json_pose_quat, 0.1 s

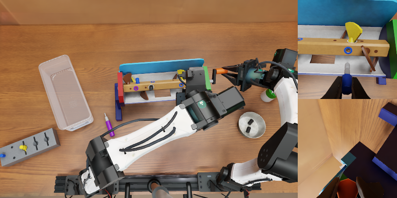R 389 -257 198, 50 67 -55, -71 -5 -71, 21. L 279 -94 264, 65 4 -76, 7 -100 0, 11. Camera 29 40 917, 33 -1 -94, -2 -100 1
{"right": {"position": [0.389, -0.257, 0.198], "rotation": [0.475, -0.724, 0.501, -0.020], "gripper": 0.021}, "left": {"position": [0.279, -0.094, 0.264], "rotation": [0.010, -0.938, -0.032, -0.344], "gripper": 0.011}}

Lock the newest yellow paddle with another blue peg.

{"right": {"position": [0.392, -0.257, 0.198], "gripper": 0.010}, "left": {"position": [0.279, -0.094, 0.263], "gripper": 0.000}}
